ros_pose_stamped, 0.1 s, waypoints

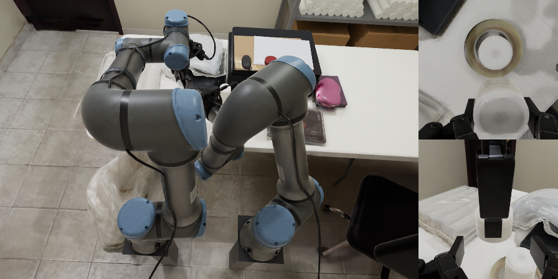R 518 91 183, 74 62 -25, 64 -77 0, 72. L 561 131 180, 0 0 -100, -77 -64 0, 53. Camera -181 -4 972, 52 1 -85, 5 -100 2
right_pose: {position: {x: 0.5180, y: 0.0906, z: 0.1834}, orientation: {x: -0.744, y: -0.270, z: -0.575, w: 0.209}}
right_gripper: {position: 0.0724}
left_pose: {position: {x: 0.5610, y: 0.1312, z: 0.1799}, orientation: {x: -0.906, y: 0.423, z: -0.001, w: 0.000}}
left_gripper: {position: 0.0532}

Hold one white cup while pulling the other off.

right_pose: {position: {x: 0.5356, y: 0.1056, z: 0.1771}, orientation: {x: -0.743, y: -0.268, z: -0.576, w: 0.209}}
right_gripper: {position: 0.0725}
left_pose: {position: {x: 0.5610, y: 0.1310, z: 0.1806}, orientation: {x: -0.904, y: 0.428, z: 0.000, w: 0.001}}
left_gripper: {position: 0.0397}
